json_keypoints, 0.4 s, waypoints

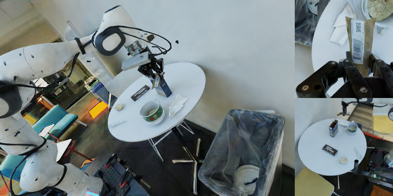R 615 -238 200, 9 4 -100, -37 93 1, 32. Camera 243 -761 509, 38 78 -50, 60 -62 -50
{"arm": {"points": [604.8, -242.6, 319.1, 624.6, -262.1, 199.5, 605.5, -213.8, 199.7]}}

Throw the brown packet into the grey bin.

{"arm": {"points": [603.0, -432.7, 256.9, 632.2, -440.4, 140.4, 632.9, -420.4, 140.9]}}
